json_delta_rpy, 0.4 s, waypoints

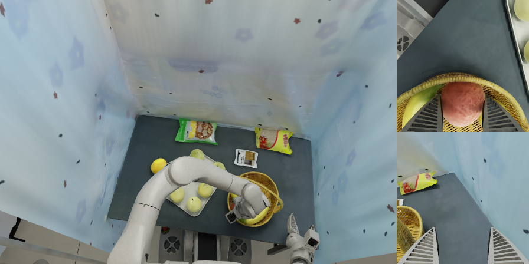R 253 -393 150, 74 -31 -60, -46 -88 -10, 85. L 324 -139 52, 20 4 -98, 80 58 19, 67. Camera -4 53 1374, 48 1 -87, 4 -100 1

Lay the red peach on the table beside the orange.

{"right": {"position": {"x": 0.1, "y": -0.1, "z": 0.3}, "grip": 0.72}, "left": {"position": {"x": 1.0, "y": 4.7, "z": 48.9}, "rotation": {"roll": 1.4, "pitch": -2.3, "yaw": 1.7}, "grip": 0.51}}
